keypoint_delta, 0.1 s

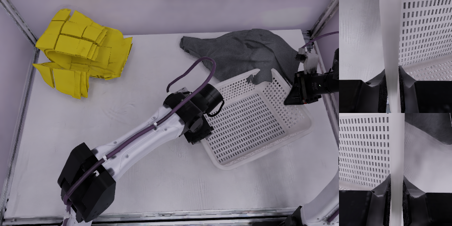R 385 763 378, -48 82 31, 85 37 37, 13. L 88 748 247, 20 96 22, 87 -27 40, 12. Camera 856, -1 92 40, 100 1 0

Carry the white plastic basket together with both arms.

R462470481515494534495485522 L452479509502497503523492516
